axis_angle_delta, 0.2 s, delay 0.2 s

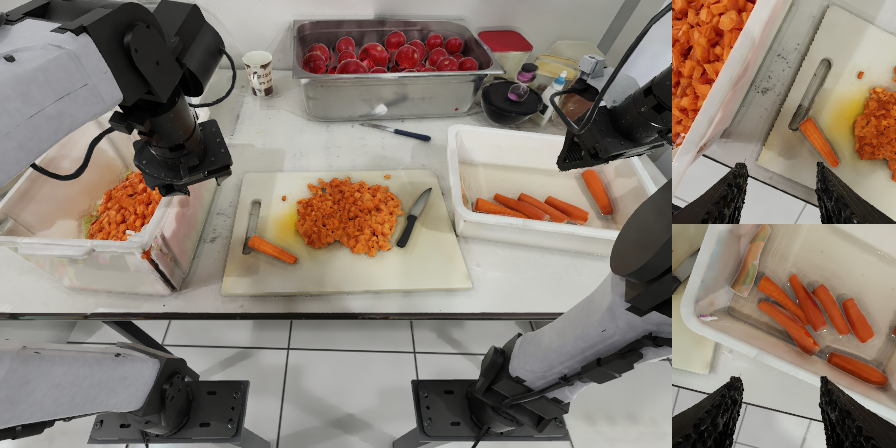R 296 -371 228, 32 5 -95, 26 -96 3, 51. L 265 190 209, 32 12 -94, 43 -90 3, 44. Camera -82 -2 562, 61 -1 -79, -1 -100 1

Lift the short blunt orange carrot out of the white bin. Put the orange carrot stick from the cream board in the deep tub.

right position: 2.4 -4.4 -4.3; rotation: -0.08 0.16 0.98 14.3; gripper: 5.0
left position: 0.4 -3.3 -5.7; rotation: -0.02 0.07 1.00 21.4; gripper: 4.4
